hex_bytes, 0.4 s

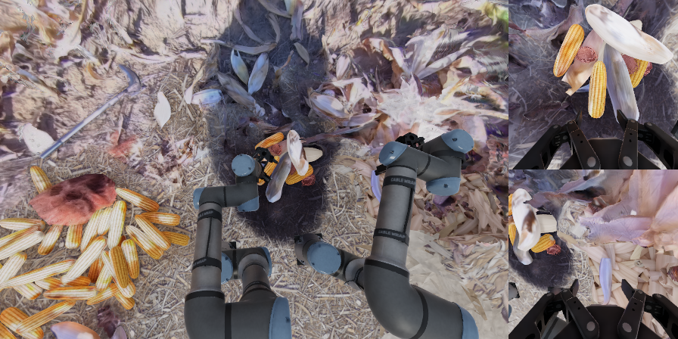R 587 919 152, -12 98 -15, 99 14 8, 87. L 78 1054 166, 27 96 6, 77 -18 -62, 73. Camera 1144, 4 98 17, 100 -4 0

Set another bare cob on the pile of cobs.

8008008008008008000057FC7C393671C81C7EC45D
